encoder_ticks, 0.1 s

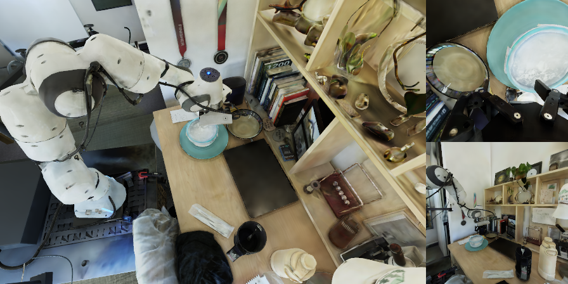R joints 31 17 -6 -125 12 150 -67, 539 260 134, 10 12 -99, -98 17 -8, 88. Camera 415 -328 954, 9 50 -86, 98 -18 0
2405,2239,1976,627,2187,3751,1289,88

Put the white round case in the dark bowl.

2433,2246,1995,663,2134,3696,1272,88
